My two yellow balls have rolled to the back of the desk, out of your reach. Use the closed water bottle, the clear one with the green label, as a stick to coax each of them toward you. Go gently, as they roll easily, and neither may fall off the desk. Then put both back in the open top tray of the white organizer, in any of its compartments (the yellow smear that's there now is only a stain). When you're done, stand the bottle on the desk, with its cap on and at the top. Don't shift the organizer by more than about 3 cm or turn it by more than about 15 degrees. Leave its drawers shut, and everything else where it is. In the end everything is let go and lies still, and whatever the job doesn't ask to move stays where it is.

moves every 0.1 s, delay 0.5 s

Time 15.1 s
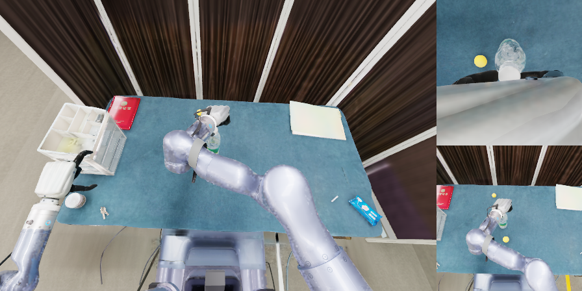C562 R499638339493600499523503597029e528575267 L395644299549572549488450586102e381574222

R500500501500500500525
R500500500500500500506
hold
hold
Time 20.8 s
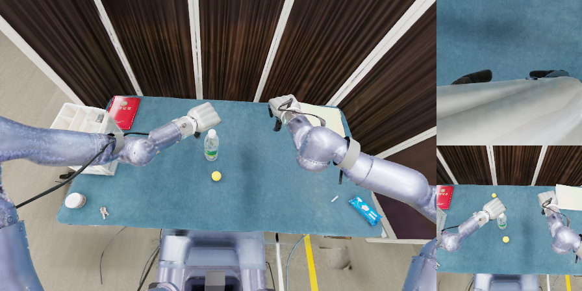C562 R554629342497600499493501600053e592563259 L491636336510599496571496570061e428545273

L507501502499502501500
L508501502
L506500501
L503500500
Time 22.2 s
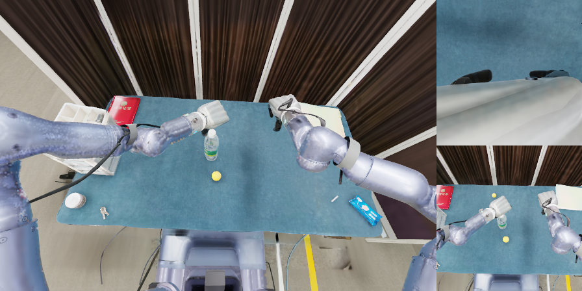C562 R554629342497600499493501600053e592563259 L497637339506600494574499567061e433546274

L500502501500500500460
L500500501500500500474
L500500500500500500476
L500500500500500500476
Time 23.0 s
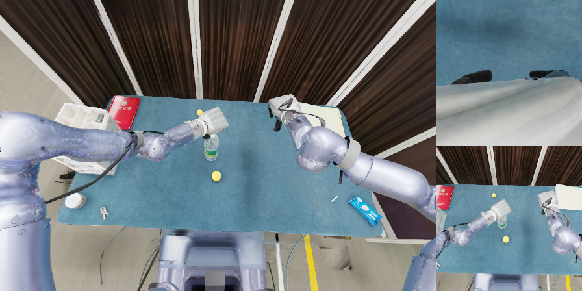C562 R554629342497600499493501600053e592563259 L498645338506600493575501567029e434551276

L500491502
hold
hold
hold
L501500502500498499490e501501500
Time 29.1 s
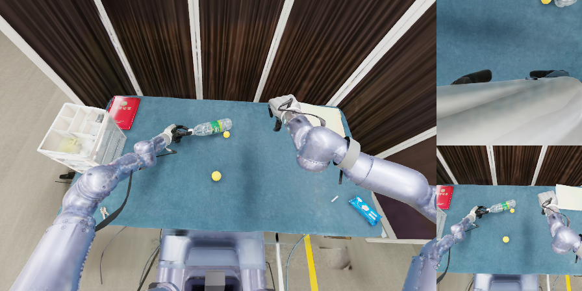C562 R554629342497600499493501600053e592563259 L471682362591510541462560570029e433596273

L499500477
L498500480
L499501483
L500501490
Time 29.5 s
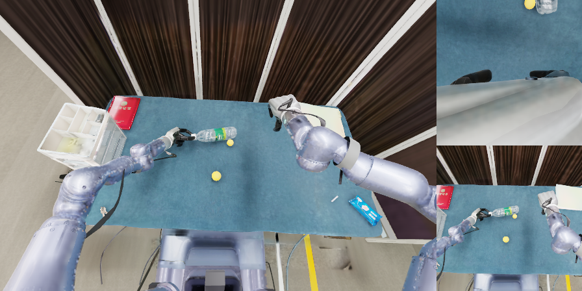C562 R554629342497600499493501600053e592563259 L475682354595510530470560574029e426597271

L500501492
L500500492
L501501491
L501500492
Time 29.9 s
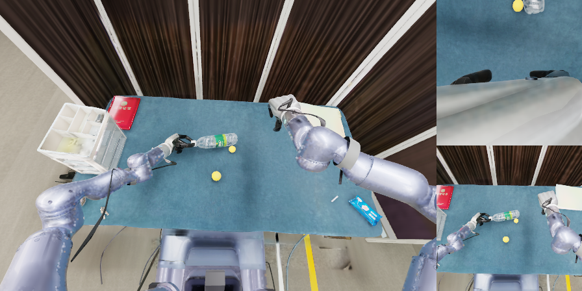C562 R554629342497600499493501600053e592563259 L475681347595510530470560574029e416602263

L500500492
L500500492
L500501493
L500501496
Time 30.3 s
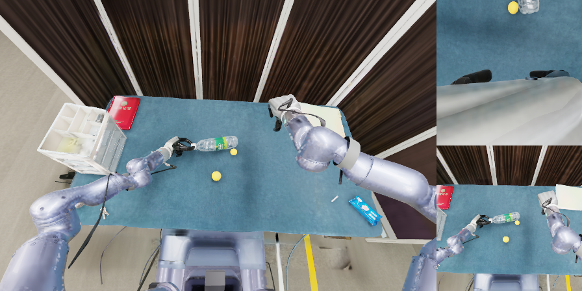C562 R554629342497600499493501600053e592563259 L475681342595510531469560574029e413604260

hold
hold
hold
L507500507500504500490
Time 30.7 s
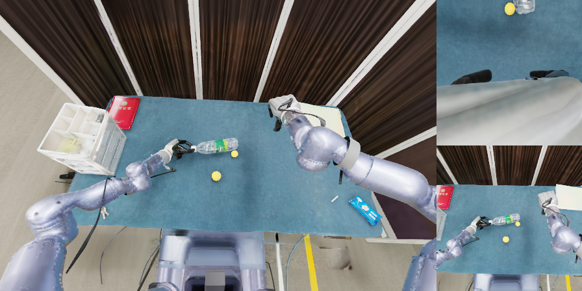C562 R554629342497600499493501600054e592563259 L476681339595510531469560574029e411605258

L515500514500507500490
L521497518501510500490
L523497518501510500490
L518496511501507500490
L514495503501506500490
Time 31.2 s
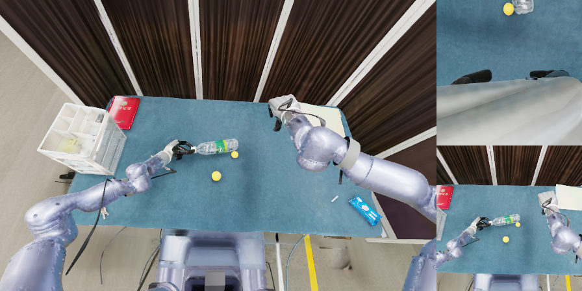C562 R554629342497600499493501600054e592563259 L476682339595510530470560574029e412605258

L507498493
L503498489
L501500484
L499501483
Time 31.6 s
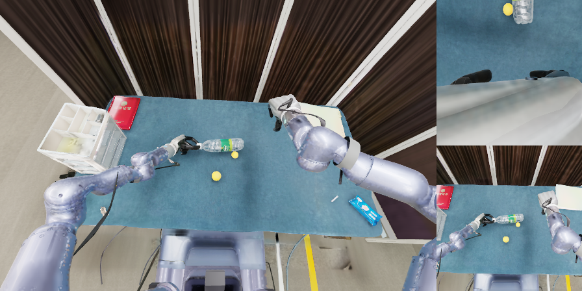C562 R554629342497600499493501600054e592563259 L482683344597510521477561576029e419600267

L501501483
L501500485
L501500488
L500500494
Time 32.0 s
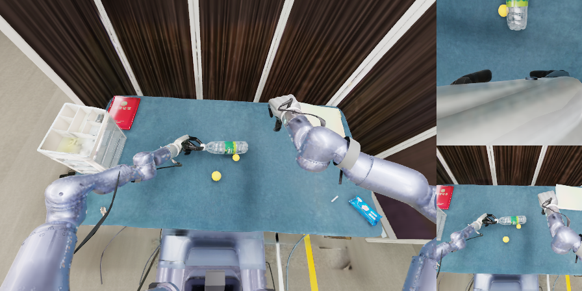C562 R554629342497600499493501600054e592563259 L486681341598510515482560578029e419599267

L500501495
L501500494
L501500492
L501500492
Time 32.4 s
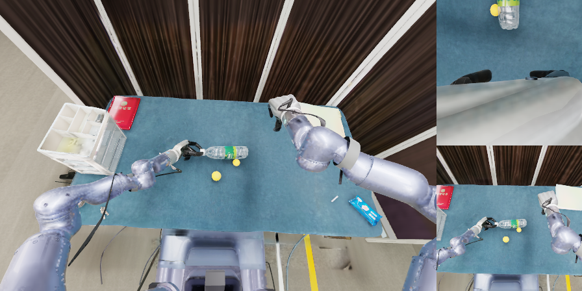C562 R554629342497600499493501600054e592563259 L486681335598510516481560578029e414603262

L501500493
L501500495
hold
hold
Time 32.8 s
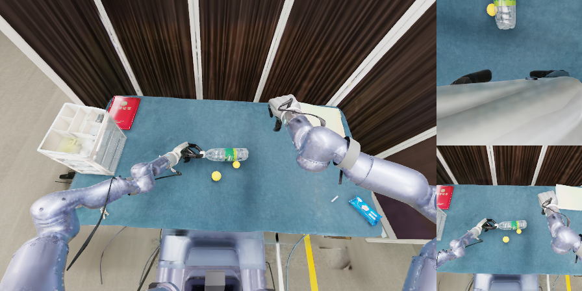C562 R554629342497600499493501600054e592563259 L486682332598510516481560578029e413604260

hold
hold
L495490513502502503490
L489480525504505506490
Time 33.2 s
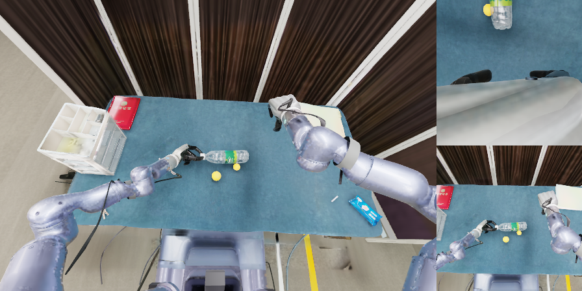C562 R554629342497600499493501600054e592563259 L486682330598510516481560578029e412605258

L482472534507508510490
L479470533508510513490
L479470532509511514490
L481470532509511513490
L485471530509511513490
L488470529509512514490
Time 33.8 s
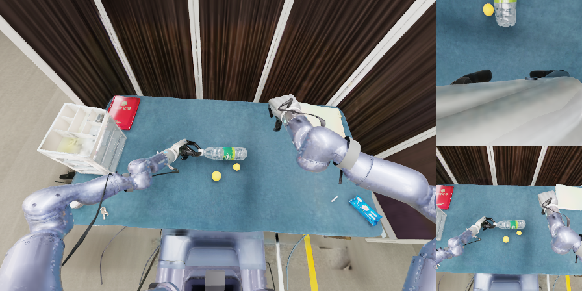C562 R554629342497600499493501600054e592563259 L483678336598515512481556581028e412598263

L492471526509512514490
L494472524509512513490
L497475521508511513490
L498475520509511514490
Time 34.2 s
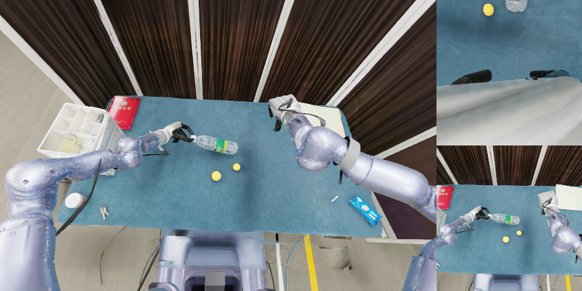C562 R554629342497600499493501600054e592563259 L475667348594533500485543589028e416582272

L501475519509512513490
L500477517508512513490
L502479515508511514490
L505480512509512514490
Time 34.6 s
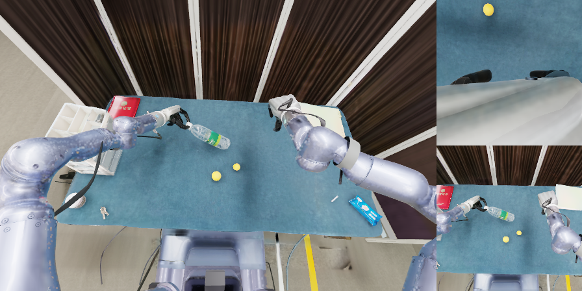C562 R554629342497600499493501600054e592563259 L471659356587549492491532594028e423571276

L508482510509512514490
L507483510509510513490
L510484508509511513490
L510485506508511513490
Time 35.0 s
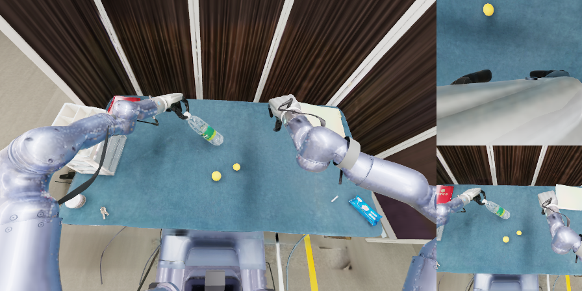C562 R554629342497600499493501600054e592563259 L470649364573567485503518598028e431564278

L512487504508511514490
L514489502509511514490
L516492499509511513490
L517493498509511513490
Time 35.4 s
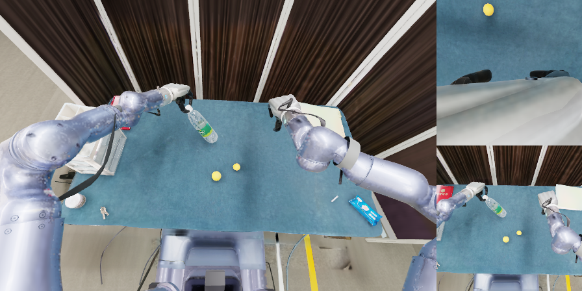C562 R554629342497600499493501600054e592563259 L472644367557580484515509598028e434560279

L518495496509511513490
L521497493508511513490
L519500493507509512490
L517503494507508511490
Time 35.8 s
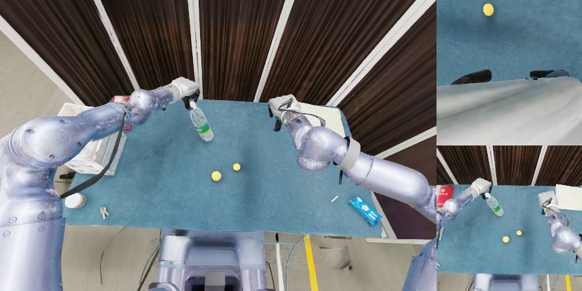C562 R554629342497600499493501600054e592563259 L478640368536592487531501595028e438557279

L511508495505506507490
L507510497503504504490
L501510500
L499509501
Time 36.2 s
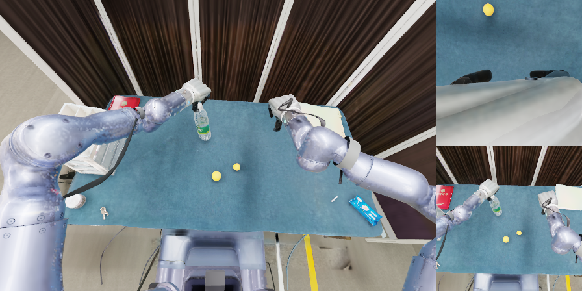C562 R554629342497600499493501600054e592563259 L485639366517598494545498589028e440555278

L499504501500499500536
L499501501500499500536
L500499502500500500526
L500499501500500500507
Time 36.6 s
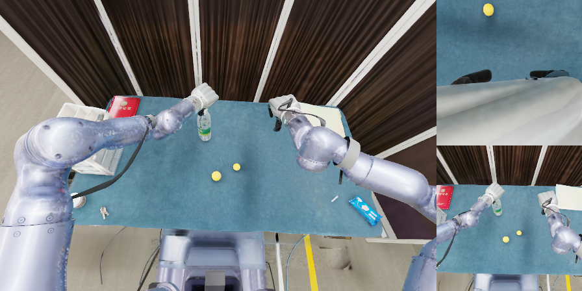C562 R554629342497600499493501600054e592563259 L489642364508600499552497585028e443557279

hold
hold
hold
L501486500
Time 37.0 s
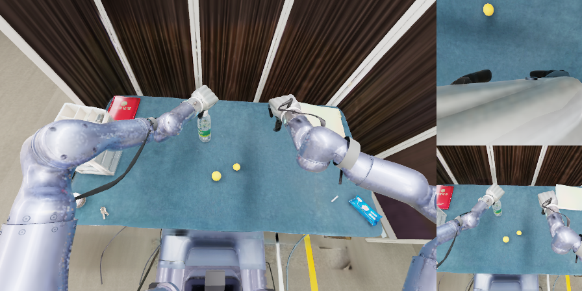C562 R554629342497600499493501600054e592563259 L489644364508600499552497586050e443559279

L502473499
L510468492
L516472484
L513485488
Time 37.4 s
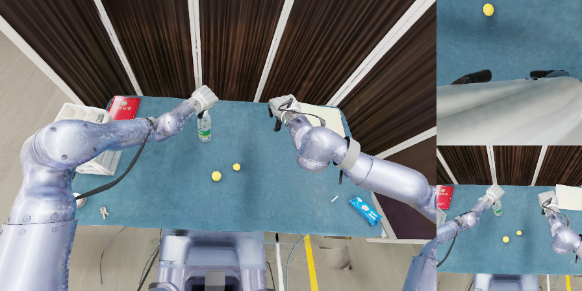C562 R554629342497600499493501600054e592563259 L489644364508600499552497586052e443558279

L504493498
L498499501
hold
hold
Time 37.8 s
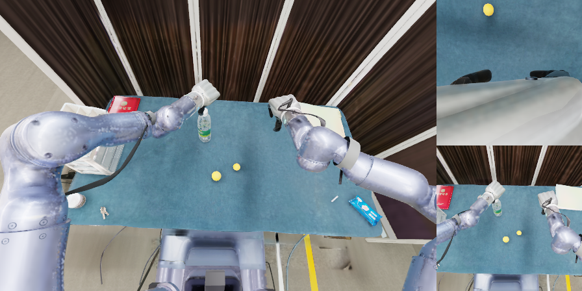C562 R554629342497600499493501600054e592563259 L490637363508600499551497586052e445551278

hold
hold
L504507498500501501500e502504502
L514526490500505504500e509516505
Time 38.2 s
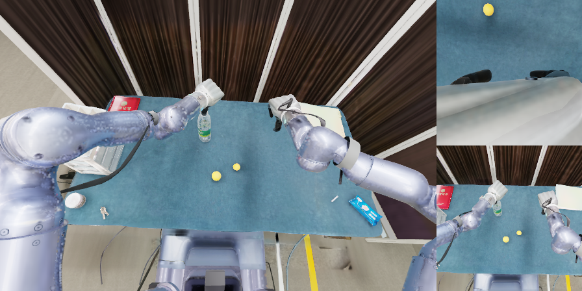C562 R554629342497600499493501600054e592563259 L493633359508600499552497586052e448547276

L529550477500510506500e519530508
L543569462500515507500e526543508
L553576448501519507500e530551505
L558574437500520504500e530553500
L557565432499519501500e526549495
L547549439499516498500e521541493
L530530459499510498500e513526494
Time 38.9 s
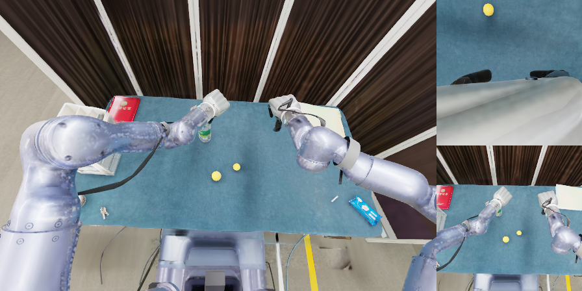C562 R554629342497600499493501600054e592563259 L501645354503600500559498581052e452555278

L511512483500504500500e505511497
L503502497
hold
hold
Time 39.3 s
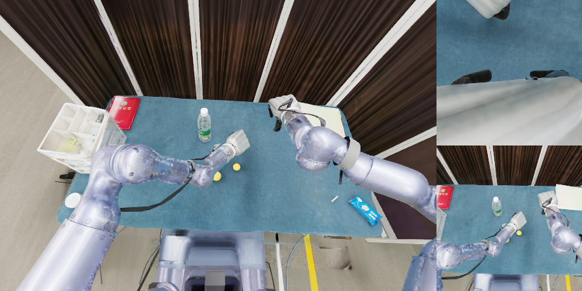C562 R554629342497600499493501600054e592563259 L522671330499600500578501563052e462573278

hold
L500515500
L499531500
L498526496
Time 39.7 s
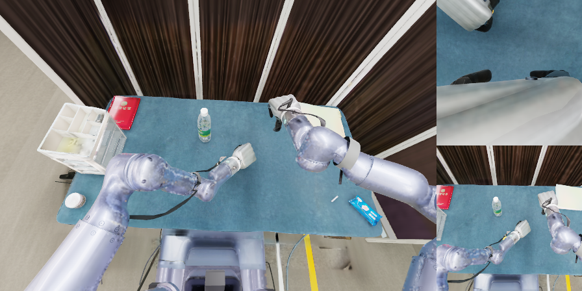C562 R554629342497600499493501600054e592563259 L527677323500600500582500558052e465579276

L499526495
L500527500501501499500
L499525496
L499520494499501501496
L500515498
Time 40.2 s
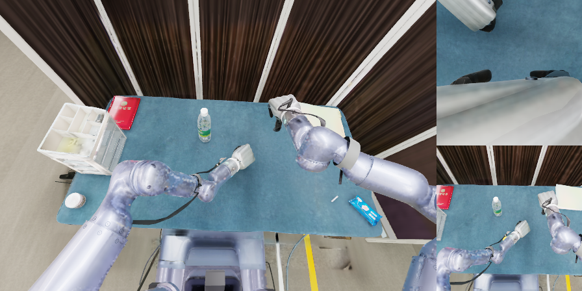C562 R554629342497600499493501600054e592563259 L527683323500600500581500558052e465585275

L499511498499500500460
L499506497499500500460
L500501499500500500473
L500501499500500500475
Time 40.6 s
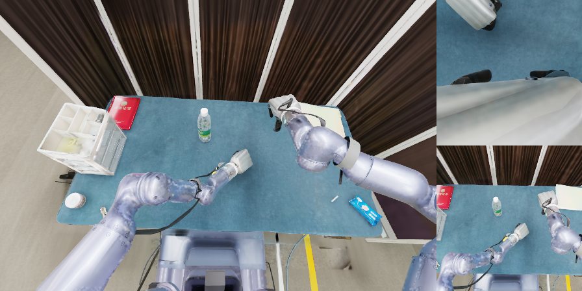C562 R554629342497600499493501600054e592563259 L527691323501600501582499558052e465594272

L500501499500500501475
L500500500500500501475
L500483499
L500465499
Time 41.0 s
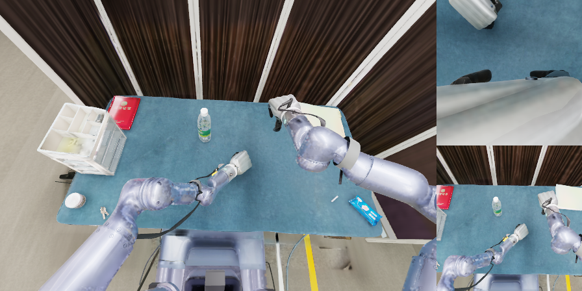C562 R554629342497600499493501600054e592563259 L527695323501600500582499558030e466597270

L501470505
L501486508
hold
hold
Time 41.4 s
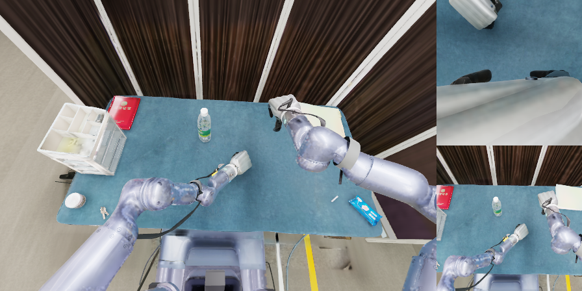C562 R554629342497600499493501600054e592563259 L527694322500600500582500558030e466596271

hold
hold
L481487499
L461475499500498500490
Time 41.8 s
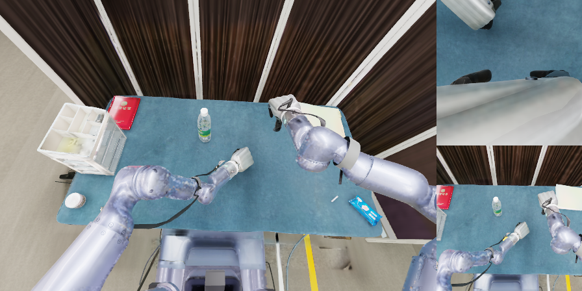C562 R554629342497600499493501600054e592563259 L527686323500600500581500558030e464587275

L448467507501496499490
L448466508502496499490
L449467505501496500490
L449467505501496500490
L449467505501496500490
L448468504501496500490
L449467504501496500490
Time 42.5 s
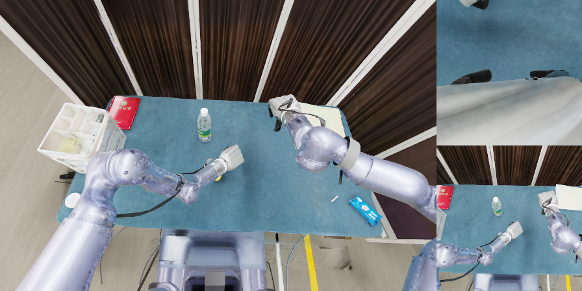C562 R554629342497600499493501600054e592563259 L513677321500600499581500559030e454577279

L448467504501496500490
L448468503501496500490
L447469502501497501490
L447469502500497501490
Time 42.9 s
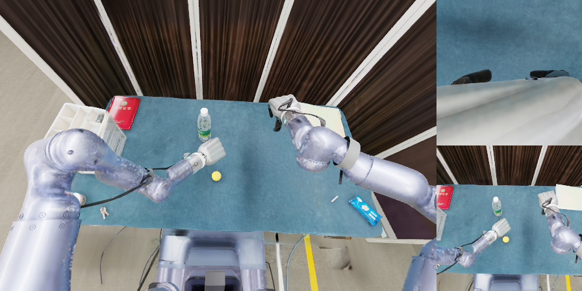C562 R554629342497600499493501600054e592563259 L493665322500600500578500562030e439564279

L447468502500496501490
L447468502501496501490
L448468501501497501490
L447469501501497502490
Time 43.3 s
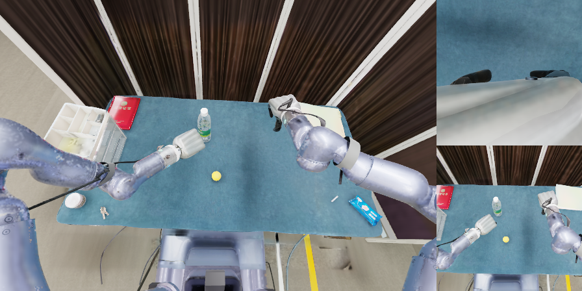C562 R554629342497600499493501600054e592563259 L474652323501600500575499566030e424551273

L446469502502497502490
L452476501502498502490
L458482501502498503490
L473489500
